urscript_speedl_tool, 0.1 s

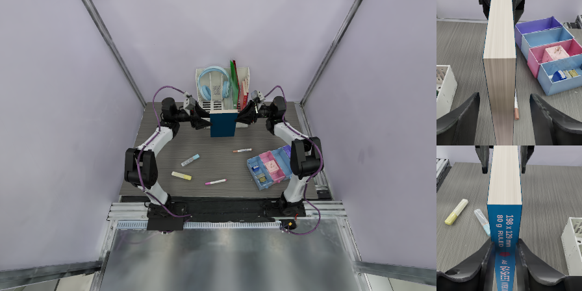R 73 675 551, -100 -3 -6, -6 2 100, 19. L -60 670 540, 100 0 4, 4 -3 -100, 46. Camera 966, -3 86 50, 100 3 0

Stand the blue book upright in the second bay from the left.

speedl(in_tool([0.000, 0.000, 0.000, 0.00, 0.00, 0.00]), a=5) # right
rq_move(255) # right
speedl(in_tool([-0.002, 0.002, 0.016, 0.00, 0.00, 0.00]), a=5) # left
rq_move(126) # left
